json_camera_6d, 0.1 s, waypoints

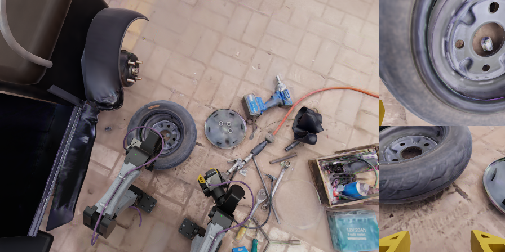R 73 205 1124, -42 -65 63, 88 -46 10, 42. L -151 114 1144, 8 2 100, 38 -92 -1, 91. Camera 1295, -1 -21 -98
{"right": {"position": [0.073, 0.205, 1.124], "rotation": [-0.227, -0.599, -0.768, 0.880, -0.464, 0.102], "gripper": 0.042}, "left": {"position": [-0.151, 0.114, 1.144], "rotation": [-0.920, -0.384, 0.079, 0.384, -0.923, -0.012], "gripper": 0.091}}

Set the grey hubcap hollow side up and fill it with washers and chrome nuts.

{"right": {"position": [0.073, 0.205, 1.124], "rotation": [-0.224, -0.606, -0.763, 0.881, -0.461, 0.108], "gripper": 0.043}, "left": {"position": [-0.164, 0.126, 1.150], "rotation": [-0.941, -0.327, 0.082, 0.331, -0.943, 0.033], "gripper": 0.093}}
